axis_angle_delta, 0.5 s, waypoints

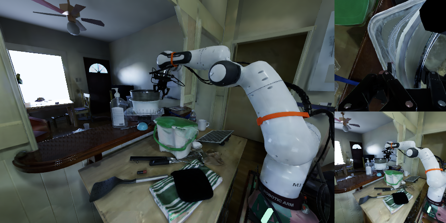R 757 -114 182, 19 9 -98, 88 42 21, 51. Camera 89 545 325, 64 -72 -27, -75 -66 2

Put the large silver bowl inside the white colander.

position: -4.5 0.0 9.0; rotation: 0.55 -0.37 -0.75 0.5; gripper: 8.8
